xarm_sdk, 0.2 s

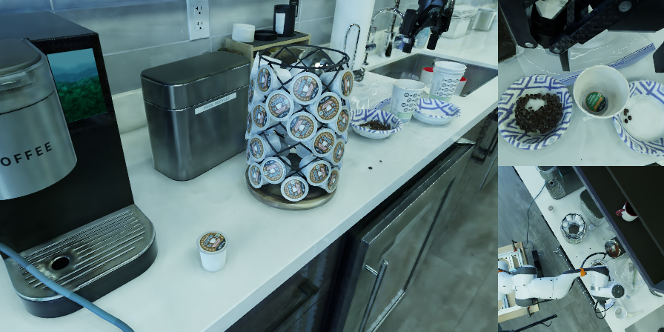R 682 -242 206, 0 0 -100, -2 -100 0, 88. Camera 89 593 426, 73 -41 -54, -47 -88 2
arm.set_servo_cartesian([682.4, -241.6, 205.8, 179.9, 0.1, -1.3])
arm.set_gripper_position(848)

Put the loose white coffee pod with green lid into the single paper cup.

arm.set_servo_cartesian([686.6, -242.9, 203.3, 180.1, 0.6, -1.2])
arm.set_gripper_position(849)
